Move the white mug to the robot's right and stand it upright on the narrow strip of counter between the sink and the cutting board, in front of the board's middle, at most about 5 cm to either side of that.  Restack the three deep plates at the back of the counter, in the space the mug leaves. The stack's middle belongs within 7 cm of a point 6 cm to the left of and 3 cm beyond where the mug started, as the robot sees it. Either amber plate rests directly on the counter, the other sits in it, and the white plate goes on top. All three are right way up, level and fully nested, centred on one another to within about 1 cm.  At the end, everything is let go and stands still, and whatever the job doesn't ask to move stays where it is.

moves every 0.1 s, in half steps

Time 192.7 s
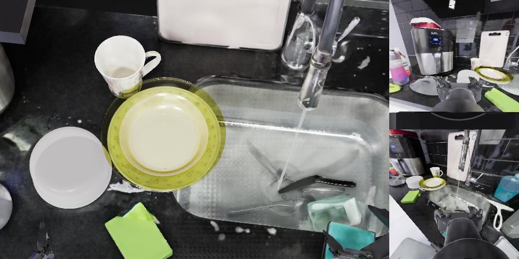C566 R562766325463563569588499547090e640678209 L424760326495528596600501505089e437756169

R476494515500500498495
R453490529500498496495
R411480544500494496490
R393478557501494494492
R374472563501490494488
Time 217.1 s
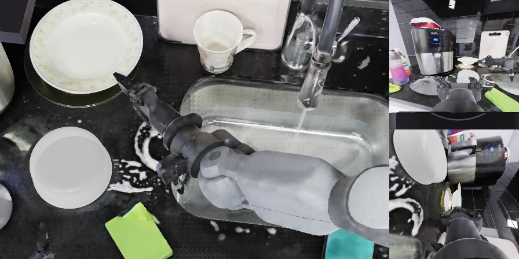C566 R460763397438523575486403518004e563684302 L424760326495528596600501505089e437756169

R461550526500502500497
R487568511
R496570500
R500548498
R500530498
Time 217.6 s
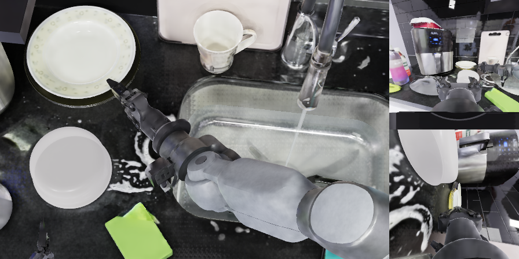C566 R457776400439523575486403519004e555694301 L424760326495528596600501505089e437756169

R500510500498500496514
R500500502493500491508e514488504
R502496500484500484510e519462508
R508498499478500481500
R511494495476500479506
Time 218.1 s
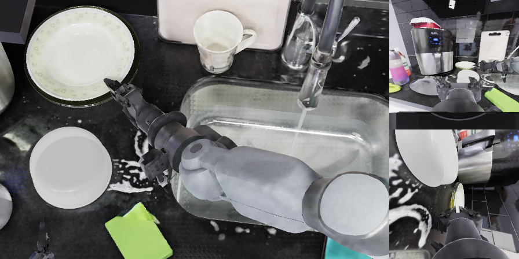C566 R457777399442540571475408531015e557688302 L424760326495528596600501505089e437756169

R515494492476500477500
R511494495486500484500
R508494501
R508508499
R506510497
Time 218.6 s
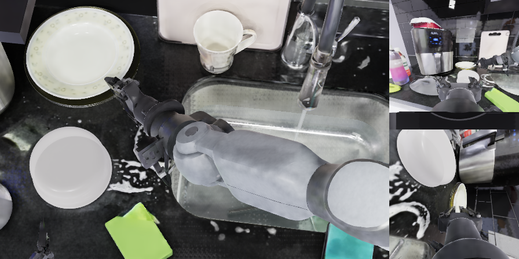C566 R458775398445550568468413538018e557680303 L424760326495528596600501505089e437756169

R506510499
R506510499
R506508499
R504506500
R502504500
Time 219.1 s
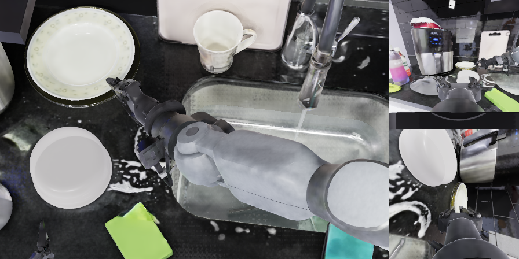C566 R458776398446550567468414539018e558680303 L424760326495528596600501505089e437756169

hold
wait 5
R511492487
R523484474498500498500
R532472463
R539462460
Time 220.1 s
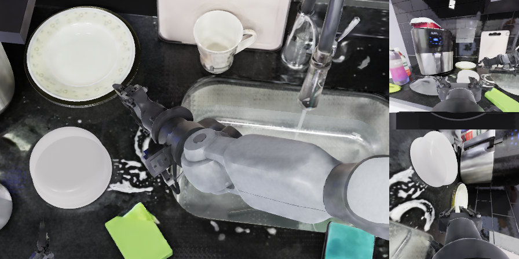C566 R463772393447551567467414539018e563675303 L424760326495528596600501505089e437756169

R541458456500498500517
R543452456500500500517
R543446458500500502533
R539444456500500502524
R543444458500500500536
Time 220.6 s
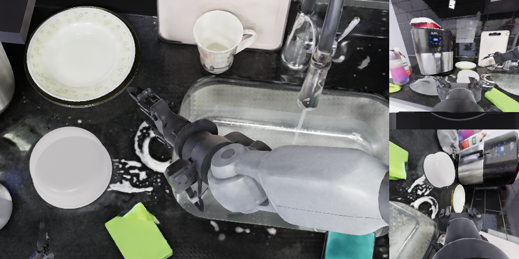C566 R472761381446552567467414540057e577664300 L424760326495528596600501505089e437756169

R539444458500498500525
R534452468500500500527
R527462473500500500516
R514478483500500500509
R509492495
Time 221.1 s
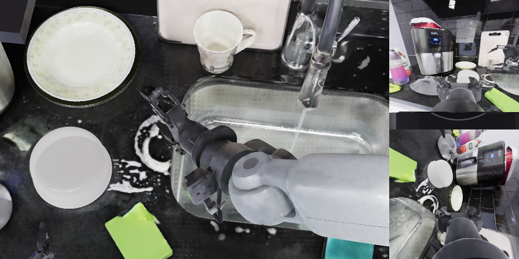C566 R478752375446552567467414540088e587657295 L424760326495528596600501505089e437756169

hold
hold
hold
hold
hold
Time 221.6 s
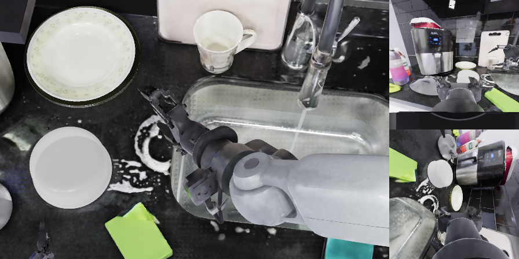C566 R479752375446552567467414540088e587657295 L424760326495528596600501505089e437756169

hold
hold
hold
hold
hold
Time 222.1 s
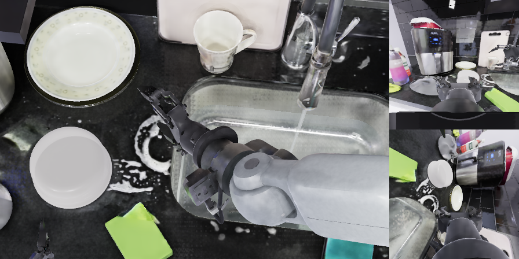C566 R479752375446552567467414540088e587657295 L424760326495528596600501505089e437756169

hold
hold
hold
hold
hold
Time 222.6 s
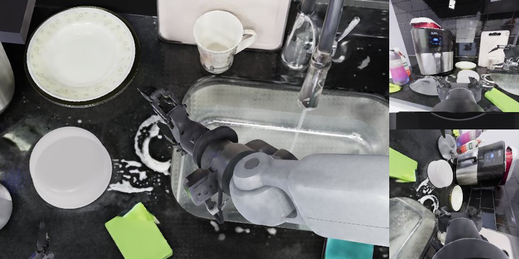C566 R479752375446552567467414540088e587657295 L424760326495528596600501505089e437756169

done
